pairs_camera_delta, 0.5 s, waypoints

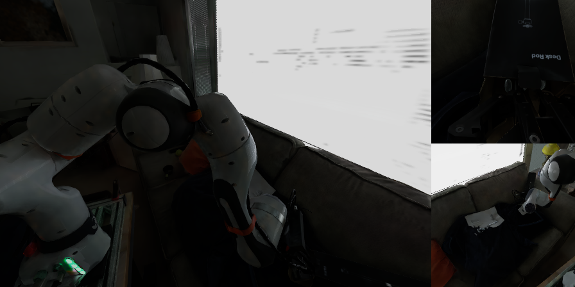R 318 414 555, 77 64 -2, -35 41 -84, 15. Camera 969, -2 -89 -46

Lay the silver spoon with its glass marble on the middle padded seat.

position x=-34 y=-34 z=+0 rotation rx=+0.4 ry=+0.2 rz=+0.6 grip=+1
